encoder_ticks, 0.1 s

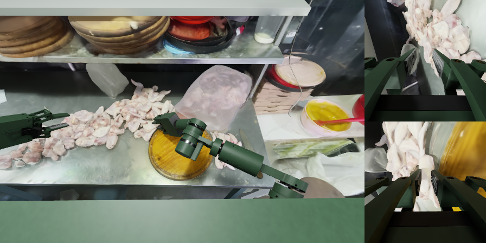R joints 133 -116 28 46 12 -46 -70, 585 126 37, 48 51 -71, -49 -51 -70, 20. L joints -70 -53 71 -130 -62 62 111, 525 480 165, 68 -41 -61, -53 31 -79, 37. Torso joints 322. Base. Head 0 55. Camera 113 1 742, 57 0 -82, -1 -100 0
3559,725,2371,2567,2188,1529,1257,20,1256,1443,2851,572,1343,2759,3310,37,322,0,0,2048,2048,2673

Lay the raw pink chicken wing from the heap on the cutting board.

3552,740,2376,2614,2184,1498,1256,0,1256,1443,2851,572,1343,2759,3310,39,322,0,0,2048,2048,2672
